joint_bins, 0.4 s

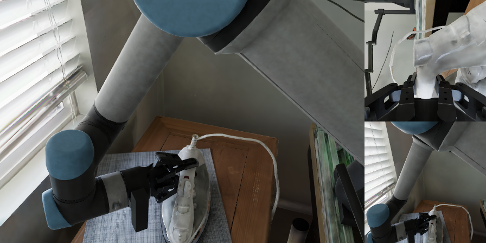R joints -177 -38 95 -64 -130 -94, 374 -6 124, -72 -69 -9, 7 5 -100, 26. Camera 245 485 621, 23 -78 -58, -96 -28 0

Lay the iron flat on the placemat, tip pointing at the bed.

128 132 126 130 128 131 0
